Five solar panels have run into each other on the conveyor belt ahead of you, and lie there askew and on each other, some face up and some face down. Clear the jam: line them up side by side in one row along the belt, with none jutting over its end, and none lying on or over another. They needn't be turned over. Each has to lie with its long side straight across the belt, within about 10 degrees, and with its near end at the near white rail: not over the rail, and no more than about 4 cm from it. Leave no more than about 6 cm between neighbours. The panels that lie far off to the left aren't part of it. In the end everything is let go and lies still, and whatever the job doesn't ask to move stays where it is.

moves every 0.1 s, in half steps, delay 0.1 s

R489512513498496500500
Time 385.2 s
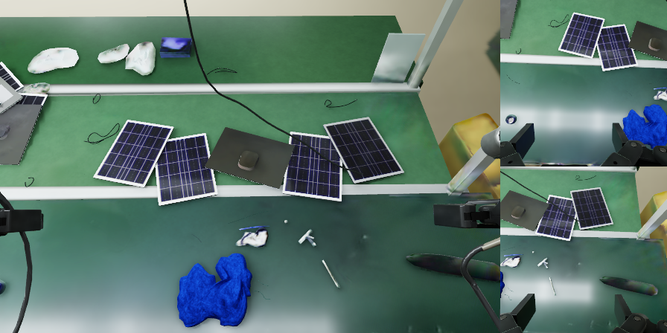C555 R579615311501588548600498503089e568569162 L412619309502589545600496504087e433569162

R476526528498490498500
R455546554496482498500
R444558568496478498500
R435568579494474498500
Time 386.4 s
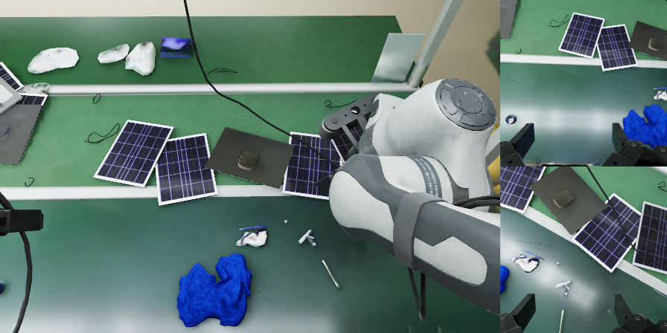C555 R543655352485593533584494555089e569544227 L412619309502589545600496504087e433569162

R429570586494472498500
R430570589494472498500
R431572587494472498500
R431572587494472498500
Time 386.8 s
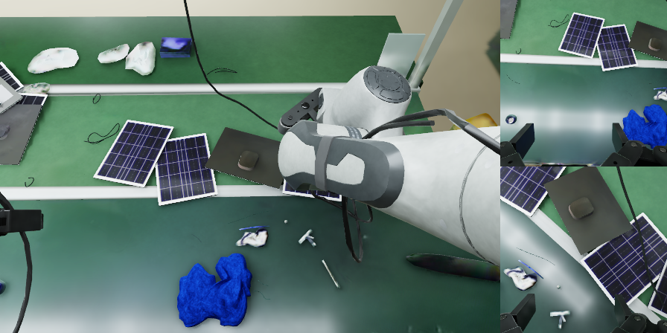C555 R528670369482595526570494571089e558550253 L412619309502589545600496504087e433569162

R431572587494472498500
R431572587492472497500
R429572586492472497500
R431572587492472497500
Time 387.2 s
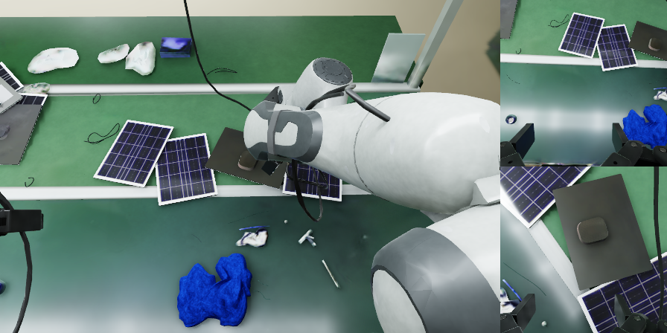C555 R513686386480596517553496584089e548565274 L412619309502589545600496504087e433569162

R431570587494472498500
R439562577494476498500
R446554570494480498500
R464536549496486498500
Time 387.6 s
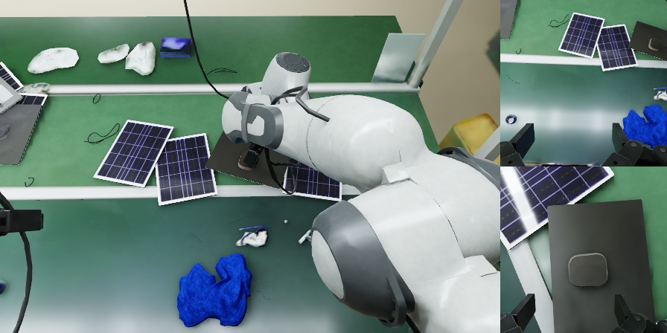C555 R501699401480597510537499593089e543585289 L412619309502589545600496504087e433569162

R473524536496490500500
R491510515
R498500506
hold
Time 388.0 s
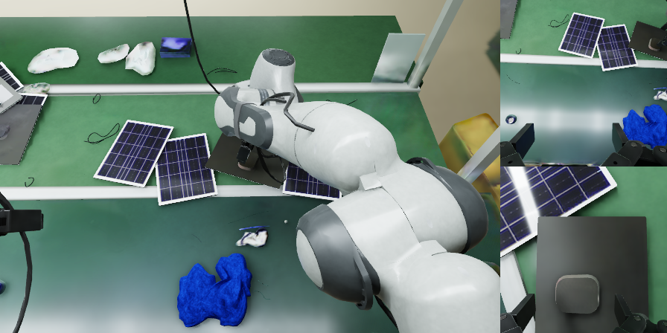C555 R497703406479598507533500594089e541595294 L412619309502589545600496504087e433569162

hold
hold
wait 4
R502522498500500498495
R504544496498500496495
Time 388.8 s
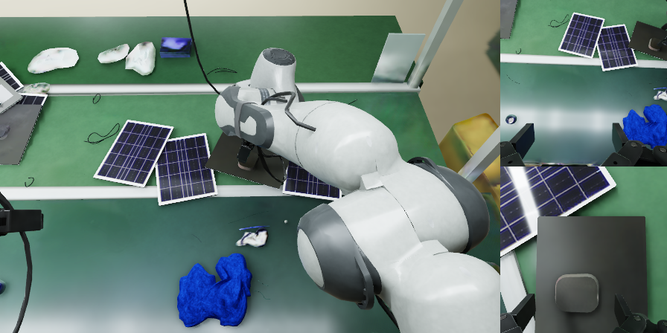C555 R498703405480598507533500594087e541596294 L412619309502589545600496504087e433569162

R502554498500500496495
R500546504
R500526504
R500518504
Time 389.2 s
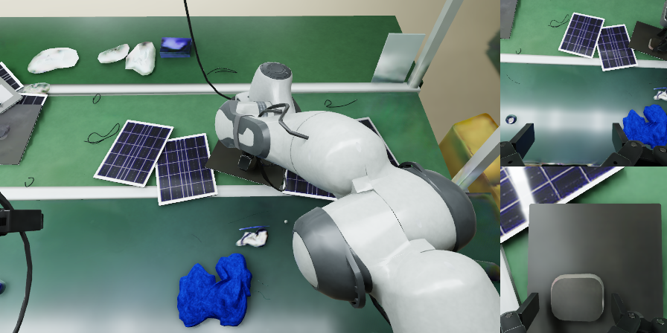C555 R498712404482598507533500594082e541599295 L412619309502589545600496504087e433569162

R498510504500500500491
R498506504500500500491
R500502502500500500469
R500502502500500500476
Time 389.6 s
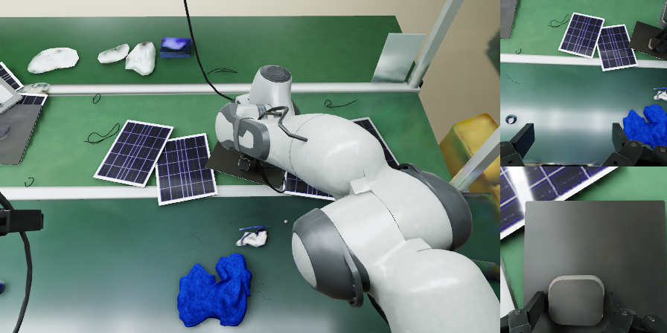C555 R498714405482598507533500594070e541601296 L412619309502589545600496504087e433569162

R500502502500500500479
R498502500500500500485
R498502500500500500485
R498502500500500500485
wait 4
R498492500
R498484500
R498468500
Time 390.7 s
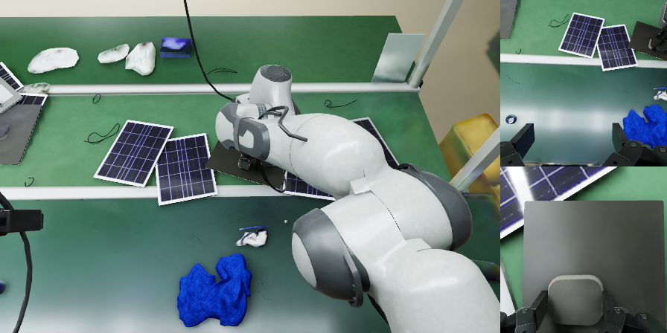C555 R498713405482598507533500594063e541600296 L412619309502589545600496504087e433569162

R502454500
R508464501
R508486499
R506500500
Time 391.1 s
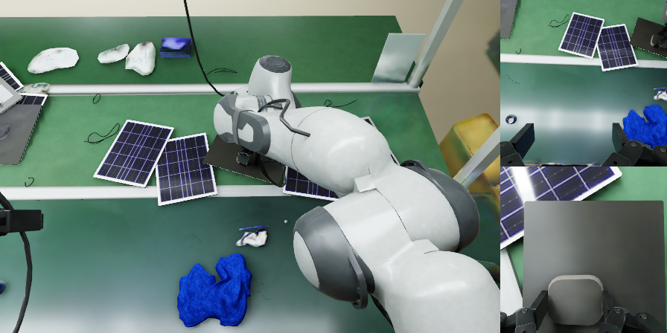C555 R498708404481598506533500594063e541598295 L412619309502589545600496504087e433569162

R504496502
R502490504
R504492502
R504494500
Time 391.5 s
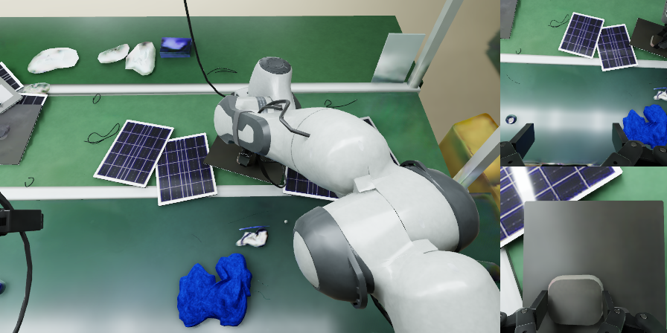C555 R498708405482598507533500594063e541598295 L412619309502589545600496504087e433569162

hold
hold
hold
hold
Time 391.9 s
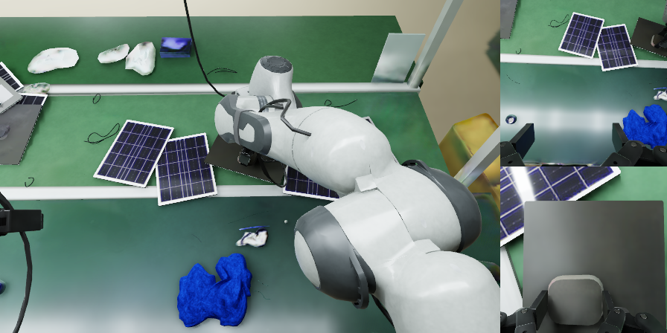C555 R498708405482598507533500594063e541597295 L412619309502589545600496504087e433569162

hold
R497500510500520500490
R495500518500540500490
R492502523502546500490
R490504521502546500490
R494502524500548500490
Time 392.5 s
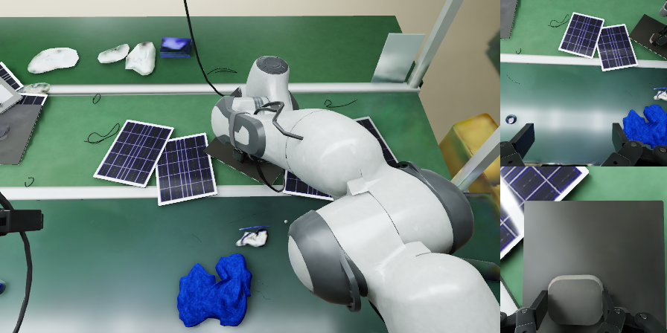C555 R497708408484598512561500579063e538599294 L412619309502589545600496504087e433569162

R494500524500548500490
R494500524500546500490
R494502522500546498490
R494502524500546498490
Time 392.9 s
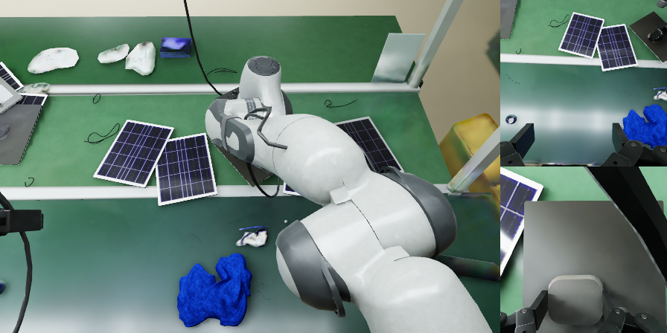C555 R496707412489598516585500553063e535603294 L412619309502589545600496504087e433569162

R492502523500546498490
R494502522502546500490
R494504520502546500490
R495506516500546500490
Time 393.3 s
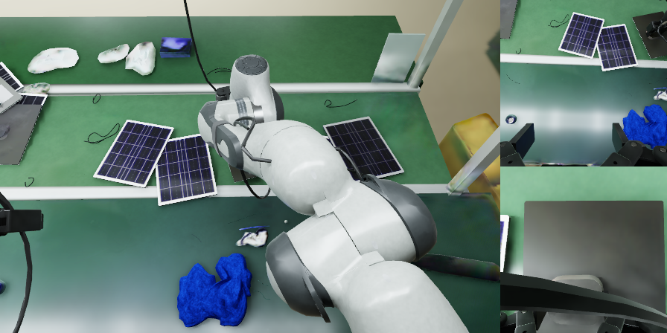C555 R495708416495598520598500521063e532609294 L412619309502589545600496504087e433569162

R495508516500546498490
R495526516500526498490
R495544514500508498490
R499546510
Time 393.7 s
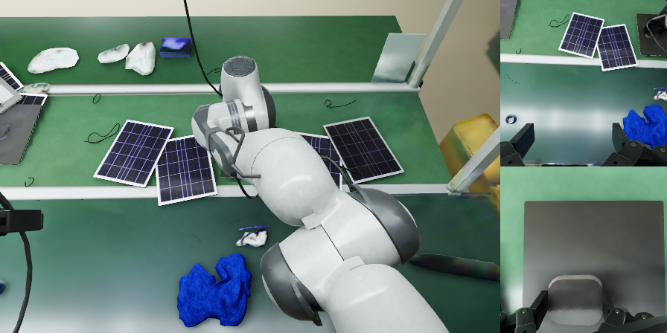C555 R494713418501598519600499501063e531617295 L412619309502589545600496504087e433569162

R501532508
R498508502
R496502500
R498502500500500500515
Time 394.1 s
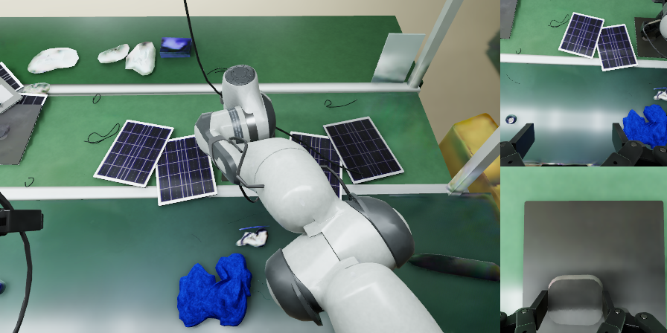C555 R494717419501598520600499500063e532624296 L412619309502589545600496504087e433569162

R498502500500500500515
R498502500500498500515
R500504500500500500507
hold
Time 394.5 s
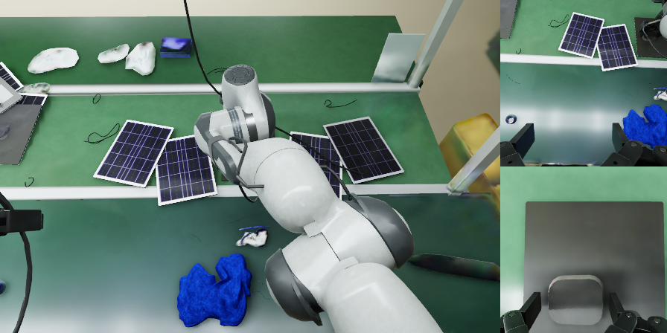C555 R494717419501598520600499501078e532624296 L412619309502589545600496504087e433569162

hold
hold
hold
hold
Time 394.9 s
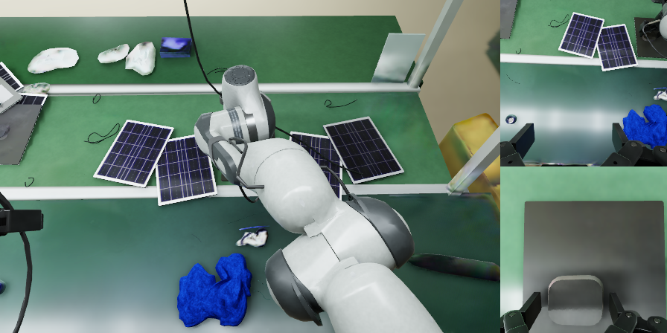C555 R494717419501598520600499500078e532622296 L412619309502589545600496504087e433569162

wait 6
R500472500500500500507
R502446500500500500507
R540438497498496500508
R579452493494492498500
R619482496494490496500
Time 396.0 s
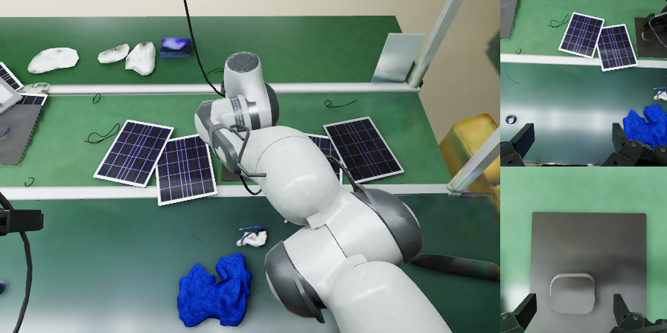C555 R502707419501598519600499503089e534614296 L412619309502589545600496504087e433569162

R627494499494488496500
R629500497494488496500
R629496499494488496500
R627492499494488496500
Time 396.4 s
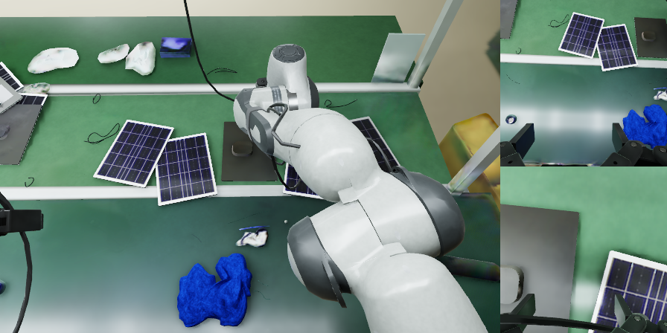C555 R529706420503599515599495512089e542604297 L412619309502589545600496504087e433569162

R627494497494488496500
R627496495494488496500
R629496497494488496500
R615496498492490495500
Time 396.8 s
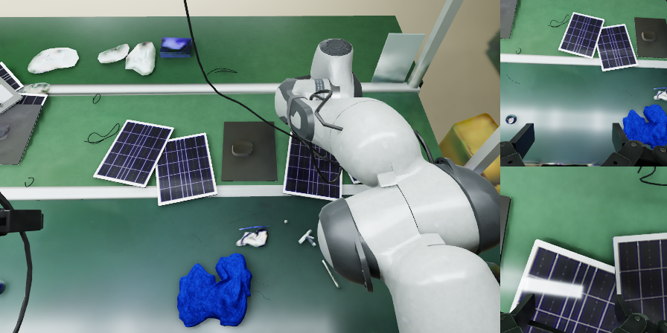C555 R556705420505599512597492521089e552601299 L412619309502589545600496504087e433569162

R602496499494490498500
R572496500496492498500
R552498498496496498500
R520500498
